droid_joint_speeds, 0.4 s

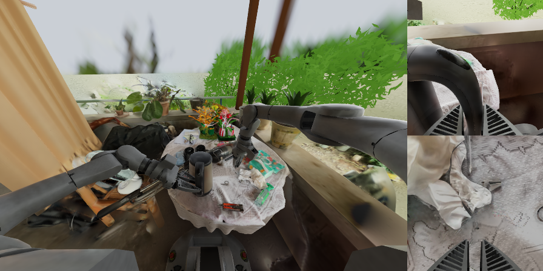R joints 14 -31 -93 -64 -94 76 -1, 451 -195 61, 9 5 -99, -55 84 -1, 15. L joints 61 69 25 -114 -38 9 -63, 229 53 153, -5 -86 -50, -100 6 0, 25. Base. Camera -115 26 625, 87 0 -50, 0 -100 0

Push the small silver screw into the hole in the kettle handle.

[0.09, 0.03, -0.39, 0.02, 0.01, -0.26, -0.21, 0.88, 0.00, 0.00, 0.00, 0.00, 0.00, 0.00, 0.00, 0.86, 0.000, 0.000, 0.000]
